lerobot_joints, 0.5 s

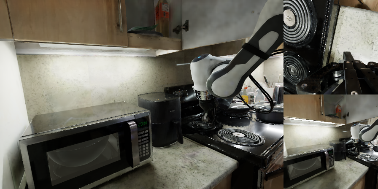R joints 16 -1 -28 -138 -36 138 9, 487 -165 189, 4 -39 -92, -11 91 -39, 0. Camera 163 485 455, 80 -58 -15, -59 -81 -5
{"j1.pos": 16.3, "j2.pos": -1.4, "j3.pos": -27.9, "j4.pos": -137.6, "j5.pos": -35.7, "j6.pos": 138.0, "j7.pos": 8.8, "grip.pos": 0}

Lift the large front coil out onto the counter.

{"j1.pos": 12.0, "j2.pos": 3.3, "j3.pos": -32.4, "j4.pos": -140.2, "j5.pos": -39.5, "j6.pos": 147.9, "j7.pos": 8.2, "grip.pos": 0}
